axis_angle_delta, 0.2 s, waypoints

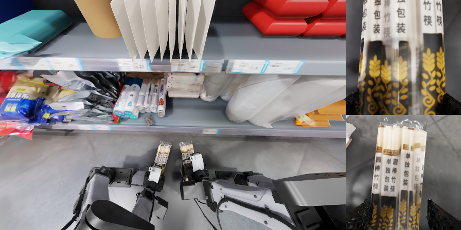R 69 -106 123, 53 11 -84, 22 -98 2, 57. L 18 104 40, 56 -12 -82, -21 -98 0, 68. Camera 36 5 740, 50 2 -87, 3 -100 0

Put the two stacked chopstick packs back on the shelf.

right position: -2.1 -0.3 -0.1; rotation: 0.32 -0.41 -0.86 3.4; gripper: 5.7
left position: 0.0 0.0 0.0; rotation: -0.99 0.02 0.16 0.1; gripper: 2.7
